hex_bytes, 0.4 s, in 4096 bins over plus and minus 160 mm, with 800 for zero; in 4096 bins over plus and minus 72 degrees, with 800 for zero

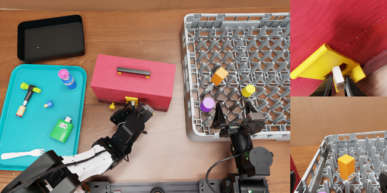R 275 713 221, -9 2 100, 99 11 8, 88. L -48 832 256, 8 51 85, 69 59 -42, 12. Camera 907, 1 94 33, 100 -1 0

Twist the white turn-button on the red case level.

8008008008008008000007FD7FE8008017F5B27EA3
